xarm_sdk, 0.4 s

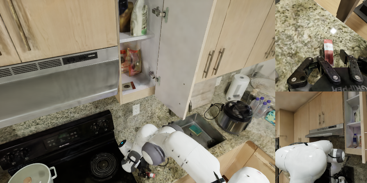R 465 80 26, -36 -44 -82, -78 63 0, 50. Camera -85 388 1282, 74 -28 -61, -34 -94 1
arm.set_servo_cartesian([464.7, 80.1, 26.1, 179.7, -35.0, -128.7])
arm.set_gripper_position(485)

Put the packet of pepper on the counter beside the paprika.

arm.set_servo_cartesian([476.4, 92.3, 137.6, 179.2, -30.4, -122.3])
arm.set_gripper_position(438)
